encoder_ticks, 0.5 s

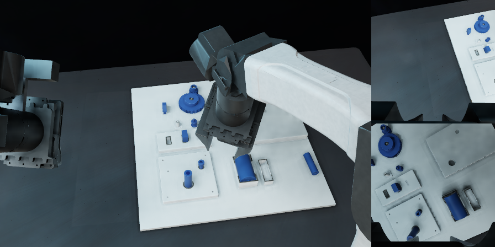R joints 22 96 78 -56 11 49, 315 -127 115, 33 -8 -94, -47 -88 -9, 48. L joints -16 73 67 -46 0 0, 297 169 178, 59 -16 -79, -26 -97 0, 30. Camera -112 -3 708, 64 -9 -76, -15 -99 -2
2293,3136,2940,1405,2175,2605,48,1871,2880,2810,1524,2048,2046,30

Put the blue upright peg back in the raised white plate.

2342,3118,2886,1504,2134,2371,48,1871,2880,2810,1524,2048,2046,30
